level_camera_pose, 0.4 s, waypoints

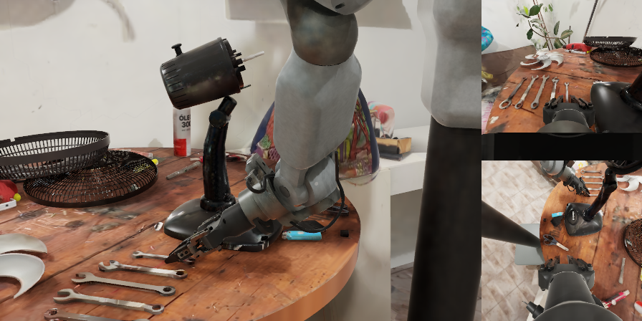R 153 232 1134, -6 97 -25, -97 -1 23, 26. L -116 402 786, -80 57 18, 22 0 98, 24. Camera 411, 0 28 96, 100 -1 0
R538558534494597475403499523026 L471600447420557518522500598024

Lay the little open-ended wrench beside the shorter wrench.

R538558534494597475403499522026 L476588444423561518522500598026
